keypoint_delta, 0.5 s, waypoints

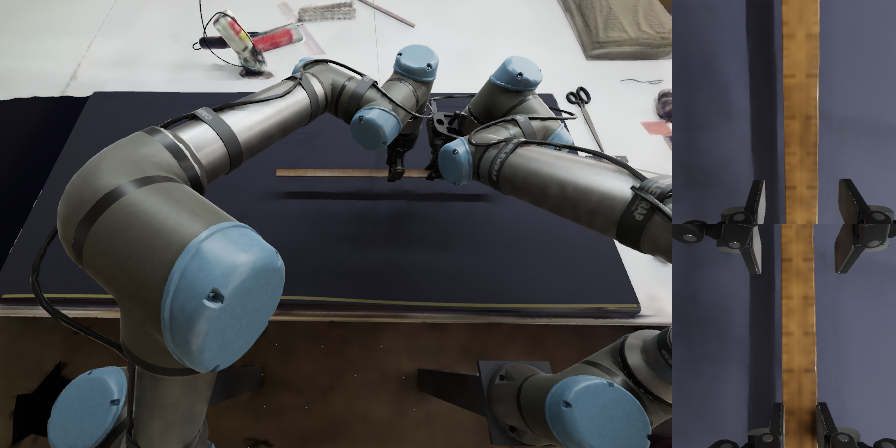R 250 661 460, -25 97 1, 1 0 100, 23. L 141 651 461, 0 100 -1, 2 1 100, 52. Camera 762, -1 91 42, 100 1 0

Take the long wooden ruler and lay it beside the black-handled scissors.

R500500500500500523500500477 L500475500500500506500500497
